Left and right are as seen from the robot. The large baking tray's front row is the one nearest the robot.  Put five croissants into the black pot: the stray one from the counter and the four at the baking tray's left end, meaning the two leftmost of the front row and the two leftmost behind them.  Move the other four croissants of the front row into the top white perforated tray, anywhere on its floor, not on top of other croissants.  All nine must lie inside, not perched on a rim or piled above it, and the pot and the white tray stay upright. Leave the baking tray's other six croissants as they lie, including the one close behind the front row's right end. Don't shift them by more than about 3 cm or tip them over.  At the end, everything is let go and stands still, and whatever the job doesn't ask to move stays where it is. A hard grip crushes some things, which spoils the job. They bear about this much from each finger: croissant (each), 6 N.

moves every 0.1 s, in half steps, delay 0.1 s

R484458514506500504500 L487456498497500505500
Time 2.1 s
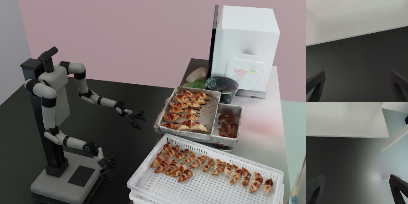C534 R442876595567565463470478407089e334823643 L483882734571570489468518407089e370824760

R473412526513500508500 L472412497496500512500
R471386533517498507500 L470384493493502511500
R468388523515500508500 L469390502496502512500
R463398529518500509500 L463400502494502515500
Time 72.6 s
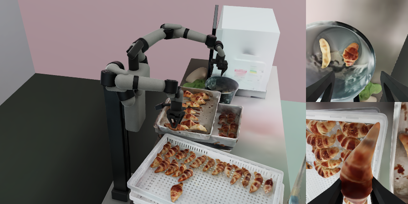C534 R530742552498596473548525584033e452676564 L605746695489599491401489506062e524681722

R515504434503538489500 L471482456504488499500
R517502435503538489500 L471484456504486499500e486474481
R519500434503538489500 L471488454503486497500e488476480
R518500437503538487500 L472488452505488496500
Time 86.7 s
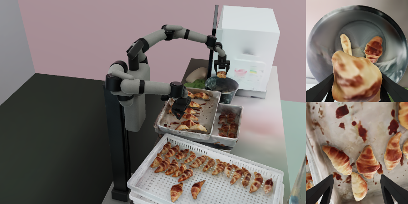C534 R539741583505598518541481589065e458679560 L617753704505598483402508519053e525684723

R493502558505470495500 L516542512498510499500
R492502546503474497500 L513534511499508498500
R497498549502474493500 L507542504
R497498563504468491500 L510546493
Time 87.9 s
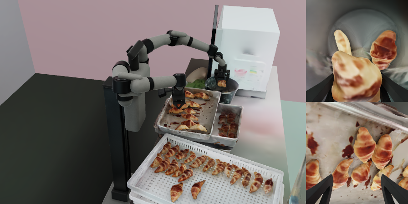C534 R537743610505596527496473596065e466681558 L620773708505598482403509524053e532693724

R500504521503488497500 L499520488
R500504516501490498500 L499516490
R500502515501490496500 L499512490
R500502516501490496500 L499512490
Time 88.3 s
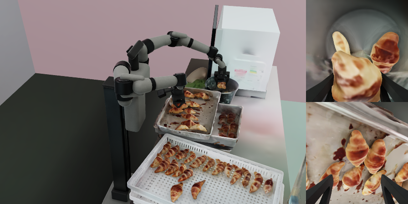C534 R536745613505595529488471595065e469682557 L620776707505598482403509524053e533695723

R500502516501492498500 L500514492
R501502512501494498500 L500512492
R502498508 L499506490
R503498503 L500502492
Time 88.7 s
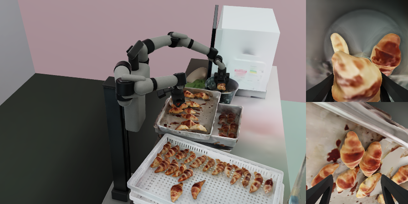C534 R536746616504595530484471594065e470682557 L620778707505598482403509525053e534695723

R504496501 L500500492
R502496501 L500500492
R502496501 L500500494
L500500494
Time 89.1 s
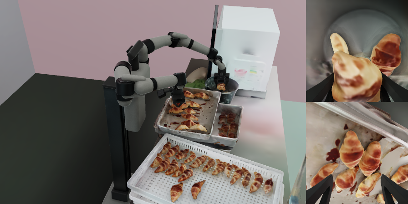C534 R536746616505595530484471594065e470682557 L620778707505598482404509525053e534696723

L501498496
hold
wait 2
R500504500500502500500 L499502498
R500510500499504502500 L499508498
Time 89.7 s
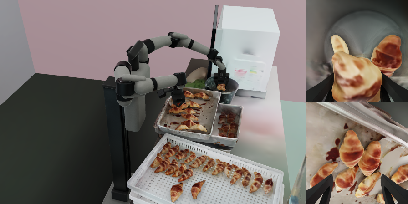C534 R536746616505595530483471594065e470682557 L620778706505598482404510525053e534696723

R498510501 L499508498
R498512499499506502500 L499510498
R495516497499508502500 L500510500
R493514498499506504500 L500508500
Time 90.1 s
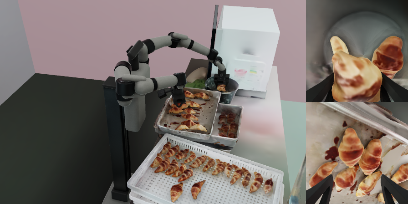C534 R537747617506595530486471595065e470682557 L620780706505598482404510526053e534696723

R496514495499506502500 L500508500
R496518495499506502500 L501508498
R495516495499506504500 L502508499
R496516495499506504500 L502508499
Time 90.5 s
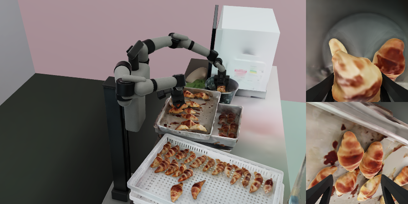C534 R536750617506595530488471595065e470683556 L620782705505598482404510526053e535697723

R497516497 L502508501
R495514497 L502506501
R495516495 L502508501
R496518495499504502500 L502508501
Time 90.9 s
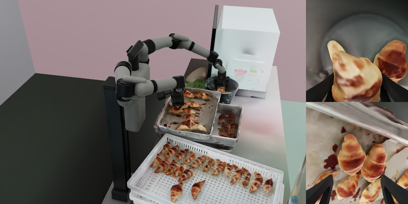C534 R536752617506596529490472595065e471684556 L620784705505598482404510526053e535698722

R495516497 L502506501
R497514497 L502506501
R497516497 L502508501
R496514499 L501508502
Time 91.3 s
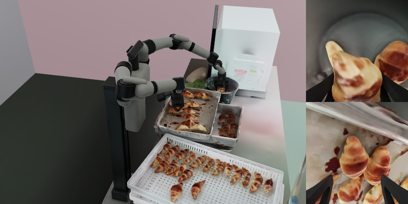C534 R537754617506596528491472596065e471684556 L620786704505598482404510526053e536699722

R496514499 L502508499
R498516499 L502508501
R496514499 L502506501
R494514500 L502506501
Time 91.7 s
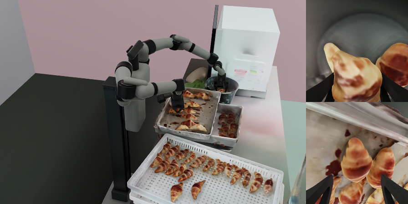C534 R537756617506596529491472596065e471685555 L620788704505598482404509526053e537700722

R498516499 L502508501
R496516499 L502508501
R496516499 L502508499
R496516499 L502506501
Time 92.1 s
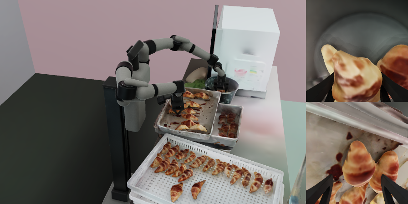C534 R537759617506596529491472596065e472686555 L620789704505598482404509526053e537701721

R496514499 L502506501
R494508500
R496504501
R496504499 L502496501
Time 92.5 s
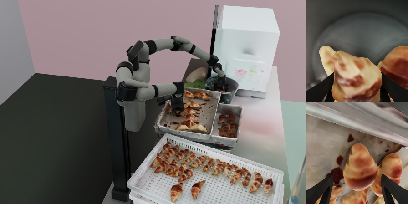C534 R536760617506596529491472596065e472687554 L620791704504598482404509526053e537701721

R496504499 L502496501
R496504499 L502496501
L502496501
hold
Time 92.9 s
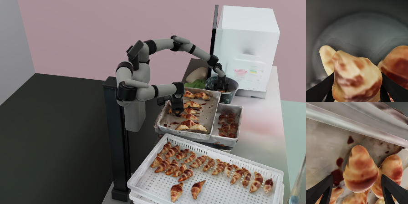C534 R536761617506596529492472596065e472687554 L620791704505598482404509526053e537701721

hold
hold
R497498505501492498477 L500498500500498500517
R494498510500486494477 L500498500500498500517
R494498508499490496482 L499498498500500500511
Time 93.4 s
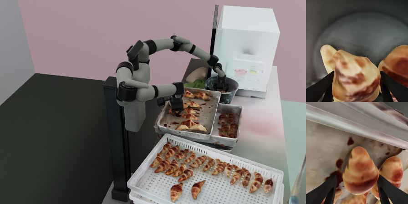C534 R536762617506595529489471595048e472687554 L620791704505598482404510526064e537701721

R496496501
R499496498
R499496498
R499496498
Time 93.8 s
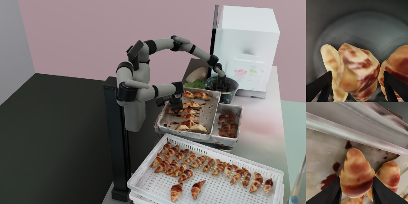C534 R535762618506595529487472595038e472688554 L620791704505598482404510526070e537701721

R499496498
R499496498
R499496498
R502496499
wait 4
R500488500 L499482502
R500480500 L499466504
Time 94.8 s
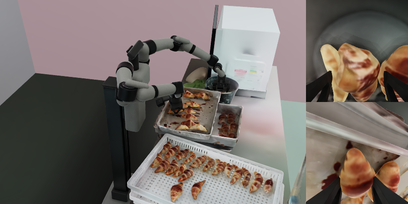C534 R535762618506596529486472595038e472687554 L620790704505598482404510526070e537701721

R500462500 L500434508
R502452499 L498416515
R504442499 L499398517
R502440499 L496392516
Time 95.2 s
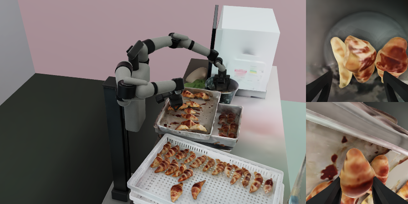C534 R534755618505596529485472595038e471685555 L620778706505598483404510526070e534696722

R502452499 L496414509
R504470499 L499442504
R502482499 L496466501
R502484499 L494476502
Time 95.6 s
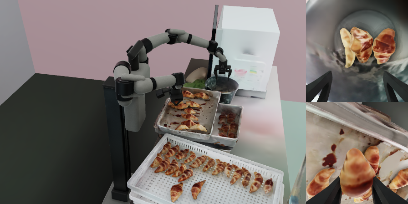C534 R534748618505596529485472595038e469682557 L620764708506598483404510525070e530690724

R500484500 L496474501
R500486500 L498474501
R502486499 L498478501
R502488501 L498480501
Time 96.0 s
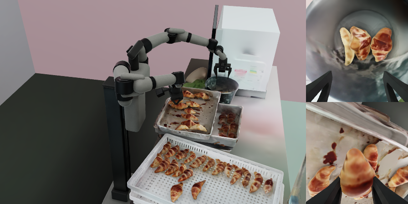C534 R534746618505596529485472595038e469681557 L620761709506598483404510525070e529689724

R501488502 L498478501
R501488502 L498480501
R500492500 L499486502
R502494499 L498492501
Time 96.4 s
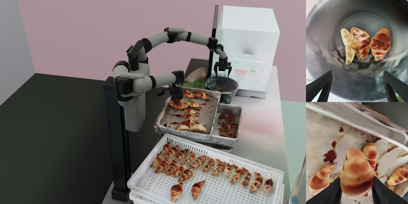C534 R534744618505596529485472595038e468681558 L620758708505598483404510525070e529688724

R500496500 L498494501
R500496500 L498494501
R501496502 L498494501
R501496502 L500494500
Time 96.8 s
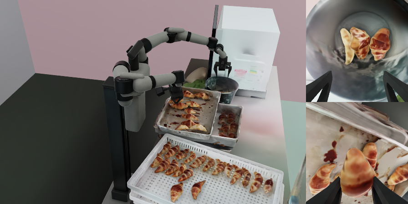C534 R534744618505596529485472595038e468681558 L620758709505598482404510525070e529688724

R501496502
hold
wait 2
R492494471499514504500 L487488489503510497500
R484492442498528507500 L472478481507522496500
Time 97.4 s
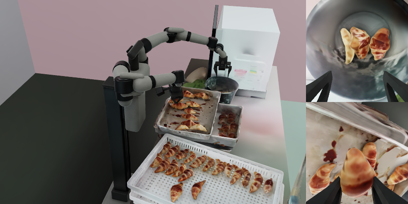C534 R534743618505595529488472595038e466680558 L619757708505598482404510527070e528687724

R488494443495524505500 L477478484507520496500
R484498444495524505500 L480478487509518495500
R479498439496528507500 L471480485512524497500
R483500447495524505500 L475484486508520498500
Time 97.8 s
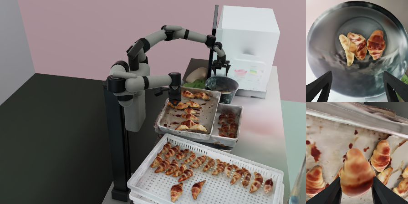C534 R532742607506596526504474596038e459680559 L614753704506599486409511540070e524685725

R487498447497524505500 L477478486507518496500
R481500441496528507500 L469480486510522497500
R485502446495524505500 L475484486508518498500
R487500446497526503500 L478482488508518498500
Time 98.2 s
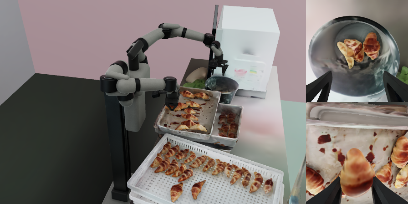C534 R529742596507597522522477595038e450680560 L609748700506599489416511553070e520682726

R481502439497532505500 L469484486510524499500
R485502446497526505500 L473488487508520500500
R485500446497526503500 L477486486508518498490
R481502441497530505500 L468486484510524499490
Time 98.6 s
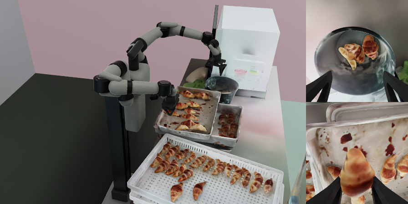C534 R526742585508598519539479590038e443681561 L605745697506600493424509565068e517680727

R482502451497524505500 L473490487508520500494
R483500447497526505500 L475490486508518498500
R481502439497530505500 L468494484510522499500
R482504451497524503500 L473496485508520500500
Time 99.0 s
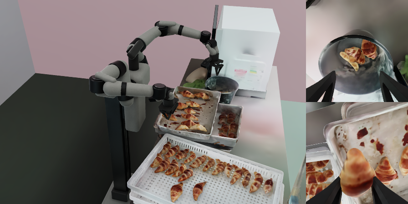C534 R523742573508599515557483580038e437683563 L598743692505600498436505577060e515678727

R483502447497526503500 L475494484508520500500
R479502439497530505500 L466498483510524499500
R482504451499524504500 L472498483508518500500
R481504447499526502500 L474498482508518500500
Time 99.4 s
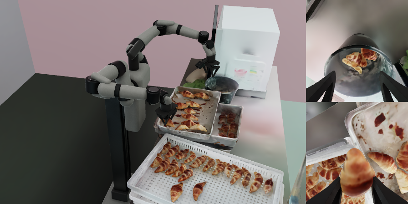C534 R520742562510599511571485569038e433684564 L592742688506600501448502586060e512677727

R479504439497532503500 L468502482511524501500
R483504453497526505500 L470504481509520502500
R481504447499526502500 L472502483508518500500
R479504441499530502500 L465502481511524501500
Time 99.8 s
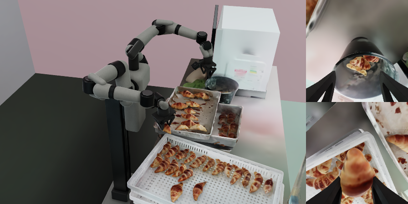C534 R517742552510599508582487556038e429685566 L588741685506600505459498591060e511676727

R482504451499524502500 L470502481509520502500
R479506448497524503500 L474502482509520502500
R478506438497530503500 L467506478509524504500
R480508450497526505500 L469506480507520502500
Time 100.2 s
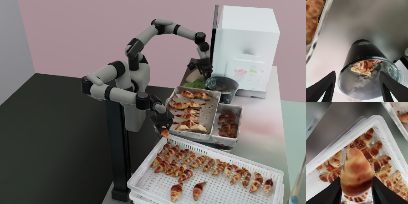C534 R515741543512599506590487542038e428686566 L582741681505599509472493596060e510675726

R476512444497526505500 L472504481509520502494
R478514438497530503500 L467502478511524501494
R482512449499524502500 L472502483509520502500
R482514449498526501500 L472504481509520502500
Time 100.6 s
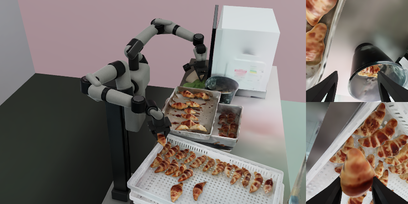C534 R511742532511599502596489524038e427686567 L576742676505599513487488598054e510674725

R481518441498532501500 L467504478509524504500
R482518451498524501500 L472502481507520504500
R478524452498524501500 L471502479509520504500
R479528441498530501500 L464504477509524504500
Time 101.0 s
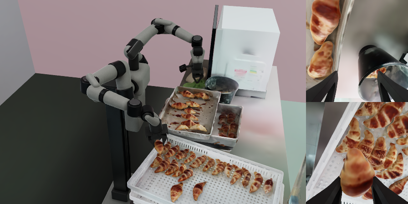C534 R509744522513599499599487506038e427686567 L570742673505598517500483598054e510673724

R481524455499524502500 L469502478507520504500e498484478
R481528455499524502500 L471504479507520504500e499482475
R484534449498528499500 L470504475507522504500
R481532455498524501500 L475504476505518503500
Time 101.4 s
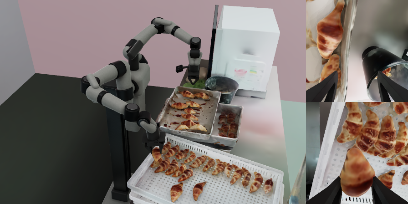C534 R506748512514599495598485488038e428686566 L564743669506597522515477596054e511671721

R480532458499522502500 L471510479505518505500
R486528456498524501500 L471510479506520507500
R483530455498524501500 L471512479506520507500
R487522477499512502500 L484508486505512503500e500486477
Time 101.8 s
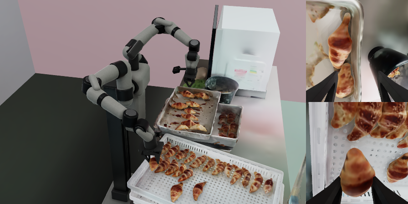C534 R502753502514599491594484469038e430686565 L559744664505597525529474592054e512669717

R493518481498510501500 L485506490503508503500e496484478
R495518481500512500500 L487504489502510501500
R490520480500512500500 L489504489502510501500
R491518484500510500500 L489506491503508503500
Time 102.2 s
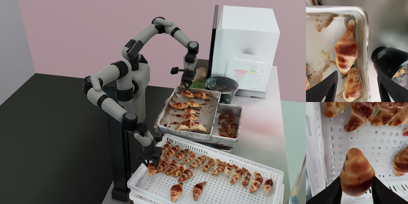C534 R501755498514598489592483464038e431686564 L556745663505596527534473590054e512668715

R494514487500508500500 L488508493503508503500
R495514489501508502500 L490506493502506501500
R493514490501508502500 L490506493502506501500
R493514490500506500500 L490506493502506501500e498490484
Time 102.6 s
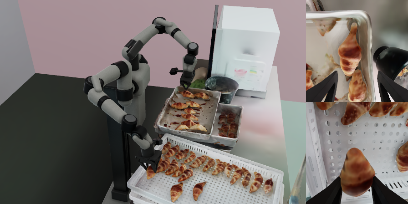C534 R500757495514598488589483458038e432686563 L555746661505596529539472588054e513668713

R495514491500506500500 L492504494501506502500e498490484
R496510495 L495502497
R498508501
R499506502
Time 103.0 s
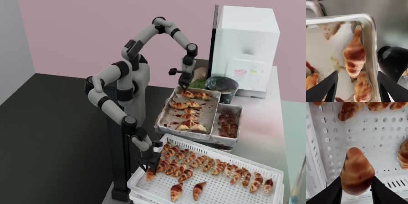C534 R500758493514598487588482456038e433686563 L553747660505596529542472586054e512667711

R496506501
R498506501
R498506501
R498506501
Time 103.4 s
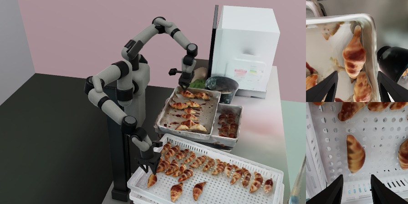C534 R500758493514598487588482456037e433686563 L553747660505596529542472586054e512667711

hold
hold
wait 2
R501504502500500500505 L502504499501502502500
R504508501500500500505 L502510501
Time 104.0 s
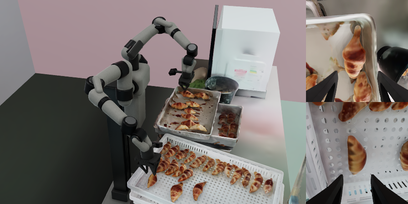C534 R500759493514598487588482456038e433686563 L553747660506596529542472586054e513667711

R505508503 L502512501501504502500
R507508502502498499509 L502512501
R507508502502500499509 L500512500501504502500
R505508503501500502506 L500510500
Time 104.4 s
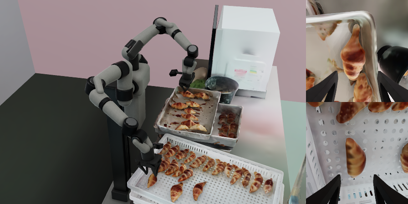C534 R500761493513598488588482455048e434686562 L554750661506595529543471585054e514668711

R505508505 L500510500501504502500
R504510501 L499512498501506502500
R502510501 L498512499
R502510501 L498512499
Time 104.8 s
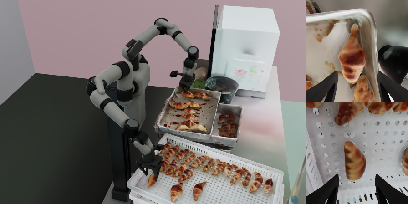C534 R501763494513598488588483455049e435686562 L555752661506595530545471584054e515668711

R502510499 L498512499499502502500
R502510501 L497512497
R500510500 L497512497
R499510498 L499512498
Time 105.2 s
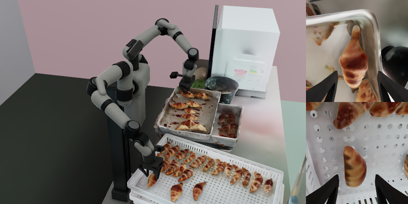C534 R502765494513598488588483455049e436687561 L555754662505595530547472584054e517669711

R500510500 L498512499
R500510500 L497512497
R502510499 L497512497
R502510499 L499512496
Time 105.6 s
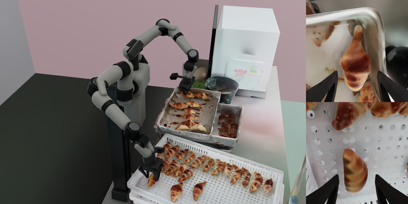C534 R502767494513598488588483455049e437687561 L555757661505595529547472584054e518670711

R500510500 L498512499
R499510498 L498514499
R499508498 L496512499
R500510500 L496514499
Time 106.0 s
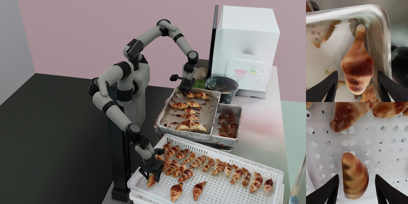C534 R502770493513598488588483455049e438687560 L555759661506595529547472584054e519671711

R502510501 L498514499
R500510500 L498512501
L498506499
L498502499
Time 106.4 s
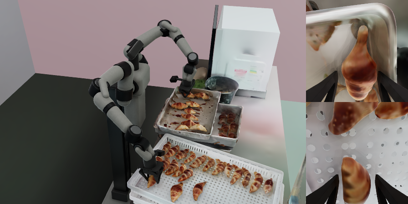C534 R502772493513598488588483456049e439687559 L555761661505595529547472584054e520672711

hold
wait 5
R502496499499500498483 L501498502501506502487
R500498500500500500483 L504498505501510502487
R500498500500500500485 L503500503501506502487
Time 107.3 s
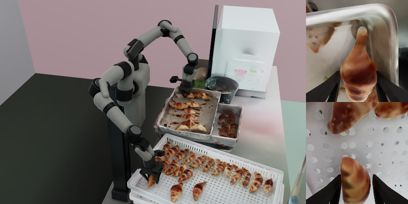C534 R502772493513598488588483456032e439687559 L555762662505595530550472582041e521672711

R499498502500500500495 L502498499501502502494
L502496499
L502496499
L502494501
